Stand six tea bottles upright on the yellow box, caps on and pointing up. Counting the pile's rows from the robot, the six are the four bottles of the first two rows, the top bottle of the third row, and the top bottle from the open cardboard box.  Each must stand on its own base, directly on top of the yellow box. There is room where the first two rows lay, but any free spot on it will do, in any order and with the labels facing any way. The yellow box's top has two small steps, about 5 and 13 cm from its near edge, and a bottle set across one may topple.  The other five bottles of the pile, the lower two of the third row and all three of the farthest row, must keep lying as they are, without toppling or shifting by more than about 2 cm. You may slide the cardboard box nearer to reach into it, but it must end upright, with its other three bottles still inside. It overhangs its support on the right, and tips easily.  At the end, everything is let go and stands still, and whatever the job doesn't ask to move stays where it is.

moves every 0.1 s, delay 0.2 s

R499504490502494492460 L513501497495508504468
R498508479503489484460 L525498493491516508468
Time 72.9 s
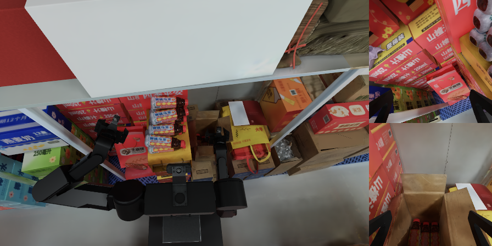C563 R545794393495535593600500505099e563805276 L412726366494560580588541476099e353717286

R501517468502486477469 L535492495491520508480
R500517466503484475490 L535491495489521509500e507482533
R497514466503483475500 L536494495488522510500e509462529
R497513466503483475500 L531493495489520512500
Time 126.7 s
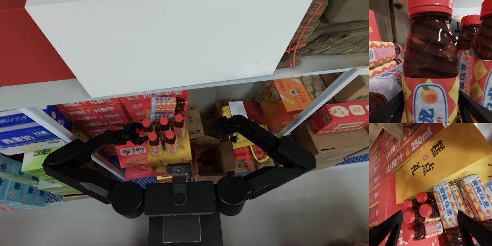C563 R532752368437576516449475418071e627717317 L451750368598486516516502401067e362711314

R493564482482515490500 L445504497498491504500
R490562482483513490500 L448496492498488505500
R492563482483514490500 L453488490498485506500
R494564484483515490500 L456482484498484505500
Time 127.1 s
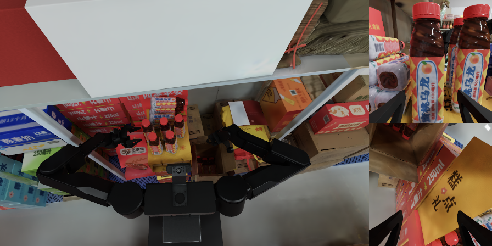C563 R536776365456589514423471444071e624724322 L437751364597489520520500402067e358709304

R494564485483516490500 L460483478497486505500
R496565488484515490500 L467483480498488503500
R496566490485514491500 L472484484499490502500
R498567492487513492500 L485489490500494501500
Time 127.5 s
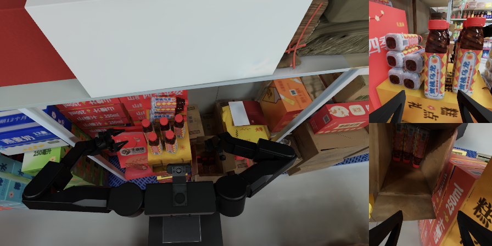C563 R535799361472596504408475471071e616735332 L419746359592499540540499408067e354706282

R498567493488511493500 L495494495
R499565493489508494500 L502498497
R498564494491507495500 L502498498
R498561494494504497500 L501498498
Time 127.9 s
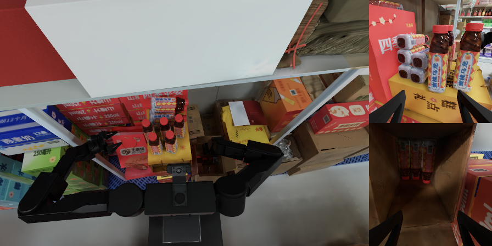C563 R535822360482598495402482490071e607749337 L414743356589501546546499411067e353706271

R497560492496501498500 L501498498
R499558492497501497500 L501498499
R499558492497500497500
R498558493497500497500
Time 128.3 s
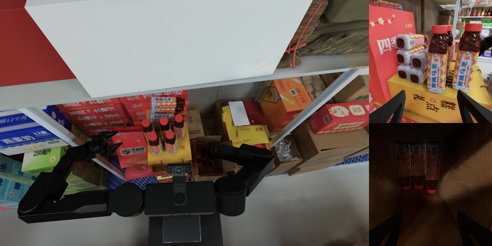C563 R535843360485598491401485496071e600760337 L414743356589501546546499411067e353706271

R500558493498500497500
R500553493498500497500
R501547491497501496500
R500529493498500497500
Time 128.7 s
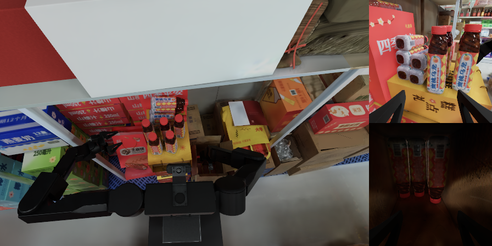C563 R534862360486599491401486496071e593769336 L414742356589500546546499411067e353706271

R499514493
R498506494
R497505494
R497505494
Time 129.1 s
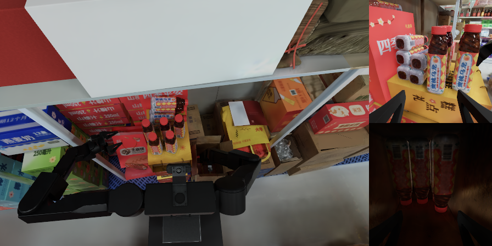C563 R535871360489599490401488497071e589773336 L414742356589500546546499411067e353706271

R496504494
R496503495
R498502497
hold
hold
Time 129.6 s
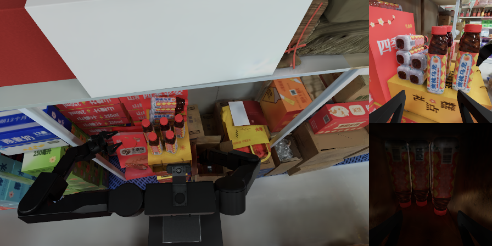C563 R534872359489599489401489496071e588774335 L414742356589500546546499411067e353706271

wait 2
R493516499500500503500
R487533499500500506500
R485544497499502506500
R488546499499504506500
R494538503499504505500
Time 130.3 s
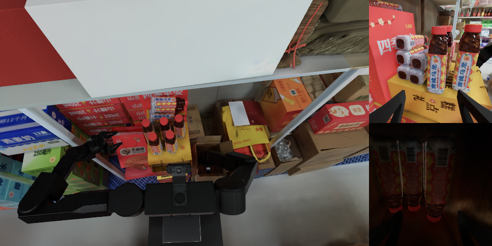C563 R530880357483598489402482493071e583778335 L414742356589500546546499411067e353706271

R494533502498504503500
R494526502499504503500
R493524501499503502500
R500500500500500500500
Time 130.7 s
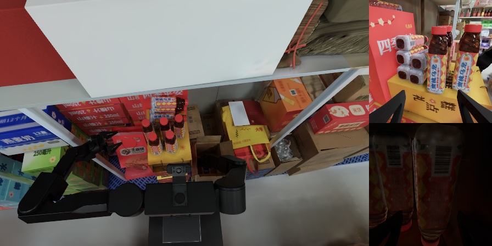C563 R526894357477597489403476494070e573785333 L414742356589500546546499411067e353706271

R500500500500500500500
R491493501501497506500
R498497502
R499498502
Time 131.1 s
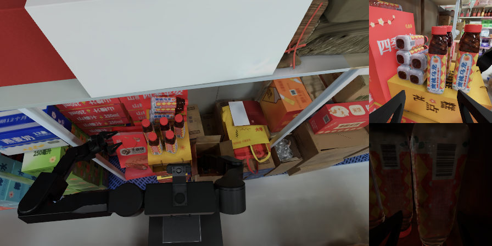C563 R526897357475596488404474493070e569786333 L414742356589500546546499411067e353706271

R499498502
R499502503
R498505503500502501500
R498509502500503500500
R498511501499503500500
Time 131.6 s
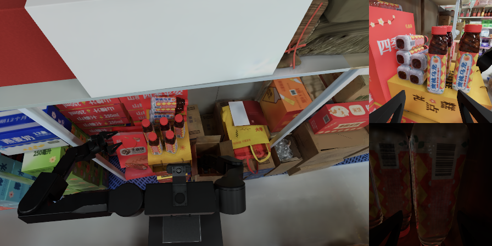C563 R525897357474596488404473492070e569786333 L414742356589500546546499411067e353706271

R498512500
R497514500499503500500
R500500500500500500500
R500500500500500500500
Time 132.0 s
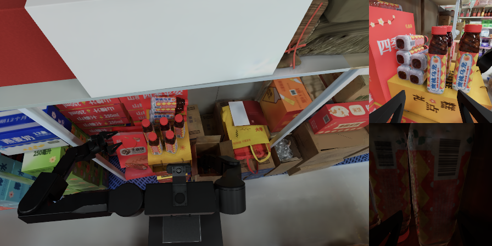C563 R525899358472595488405471493071e565787333 L414742356589500546546499411067e353706271

R494491499501498504500
R499495500
R497495500e506498500
R497497501
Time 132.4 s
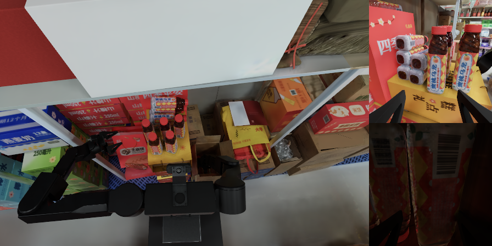C563 R525899358472595488404471493071e564787333 L414742356589500546546499411067e353706271

R497497501
R499496500500500499500
R503496500500500497500
R502496500501500497500
R504496501501501496500
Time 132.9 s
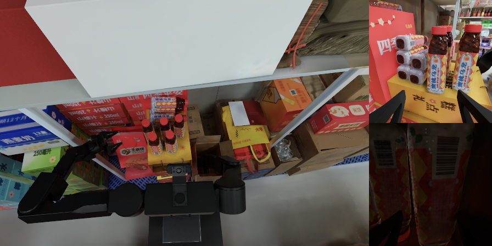C563 R525899358474596488404473494071e565787333 L414742356589500546546499411067e353706271

R504497501500500497500
R504497501500500497500
R505498502
R503498502
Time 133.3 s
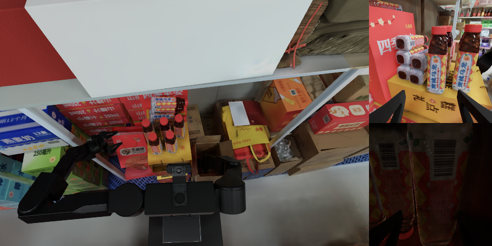C563 R526898358478597489403477496071e566787333 L414742356589500546546499411067e353706271

R503498502
R503498502
R503498502
R503499502
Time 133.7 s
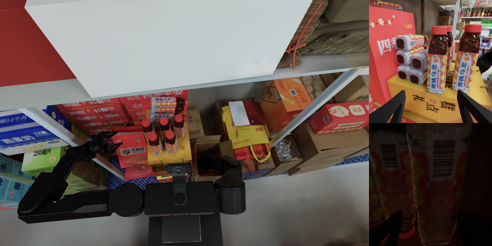C563 R526898358479597489402478496071e567787333 L414742356589500546546499411067e353706271

R503500501
R503500501
R503500500
R503500500
R502500500
R502500501
R502501500
R502501500
R502500501
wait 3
R498498500500500502500
R494495500500500504500
R493496500500500505500
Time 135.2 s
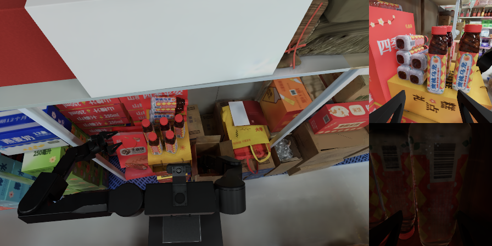C563 R526898357479597489403478495071e567787333 L414742356589500546546499411067e353706271

R490498501500501505500
R490500502500501503500
R491499502500502502500
R493499502
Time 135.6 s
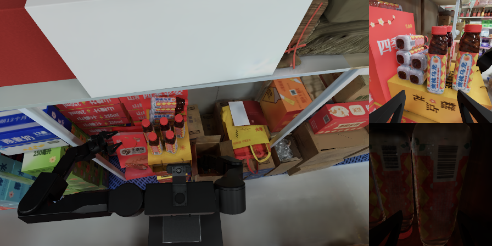C563 R526897357476596488403475493071e568786333 L414742356589500546546499411067e353706271

R491498503500502503500
R490498503500502503500
R491498503
R495499502
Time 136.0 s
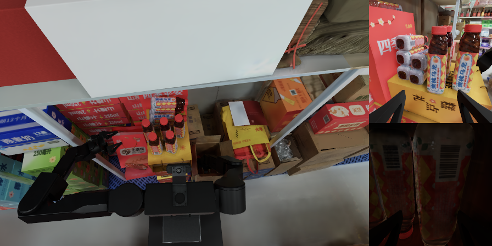C563 R526897357476596488403475494071e568786333 L414742356589500546546499411067e353706271

R496500501
R496500501
R496500500
R495499500
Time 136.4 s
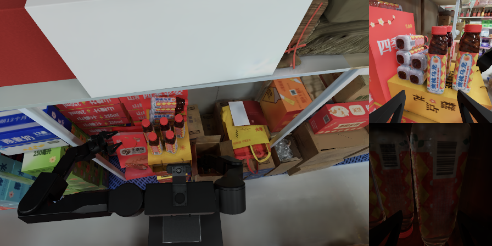C563 R526897358475596489404474495071e569786333 L414742356589500546546499411067e353706271

R496499500
R497500500
R498500500
hold
